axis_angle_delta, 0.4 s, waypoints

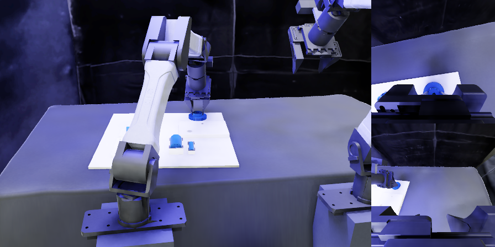R 330 -249 209, 70 0 -71, -1 -100 -1, 74. L 516 33 31, 51 -14 -85, -26 -97 0, 30. Camera -576 231 441, 92 -13 -38, -14 -99 0

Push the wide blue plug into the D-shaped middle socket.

right position: 0.0 0.0 0.0; rotation: -0.29 0.88 0.38 0.1
left position: 0.3 0.9 5.2; rotation: -0.42 -0.85 0.32 5.7; gripper: 0.0
